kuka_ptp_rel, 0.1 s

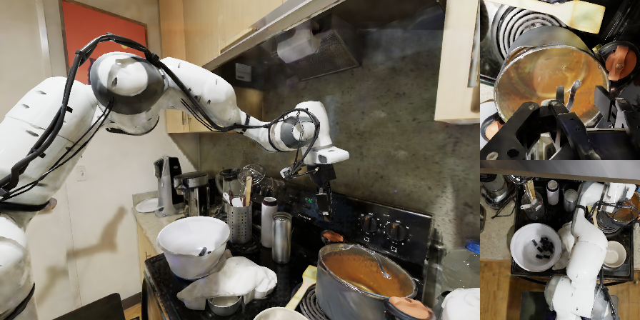R joints 12 32 -32 -85 10 122 48, 704 -202 255, 7 -16 -98, 93 36 1, 34. Camera 134 -459 502, 64 76 -13, 76 -65 -1

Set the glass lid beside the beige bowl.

PTP_REL {A1 -0.98, A2 1.64, A3 -0.43, A4 2.70, A5 0.45, A6 -2.11, A7 3.30}
GRIP(34.0)
